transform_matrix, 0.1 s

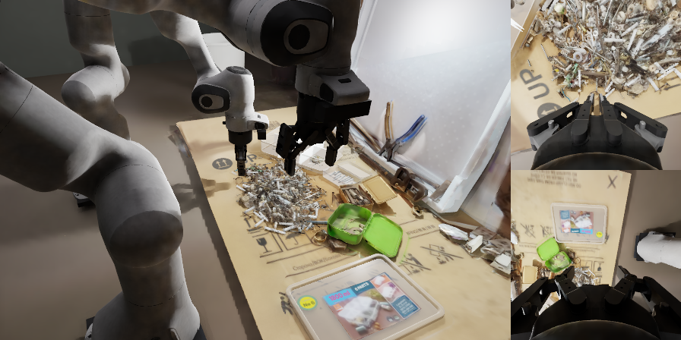R 329 -303 302, -3 1 -100, -100 1 3, 85. L 362 115 56, 0 0 -100, -40 -92 0, 11. Camera -20 -766 647, 38 76 -53, 90 -44 0
right matrix: -0.007 -1.000 -0.028 0.329 -1.000 0.007 0.006 -0.303 -0.006 0.028 -1.000 0.302; gripper: 0.085
left matrix: 0.915 -0.403 0.003 0.362 -0.403 -0.915 0.003 0.115 0.001 -0.003 -1.000 0.056; gripper: 0.011

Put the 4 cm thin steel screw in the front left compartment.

left matrix: 0.911 -0.413 0.003 0.365 -0.413 -0.911 0.003 0.113 0.002 -0.004 -1.000 0.048
